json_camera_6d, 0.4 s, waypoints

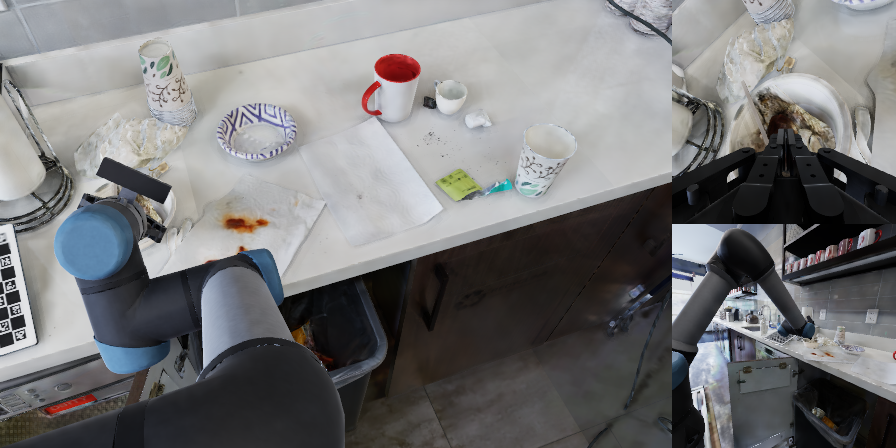R -325 -17 858, -23 -13 96, 87 41 26, 1. Camera 759, 0 -61 -80
{"arm": {"position": [-0.325, -0.017, 0.858], "rotation": [0.427, -0.904, -0.021, 0.875, 0.408, 0.262], "gripper": 0.001}}

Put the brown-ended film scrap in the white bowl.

{"arm": {"position": [-0.316, 0.012, 0.832], "rotation": [0.860, -0.479, 0.177, 0.470, 0.878, 0.090], "gripper": 0.000}}
